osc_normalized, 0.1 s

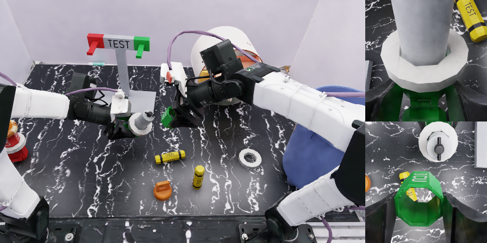R 244 -26 212, 15 81 -57, 97 -2 22, 47. L 304 95 90, 12 -90 -41, -96 1 -29, 46. Camera -254 -10 708, 69 -6 -72, -2 -100 6

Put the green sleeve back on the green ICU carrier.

[0.007, 0.019, -0.019, 0.003, -0.005, 0.002, 0.97, 0.000, 0.000, 0.000, 0.000, 0.000, 0.000, 0.20]
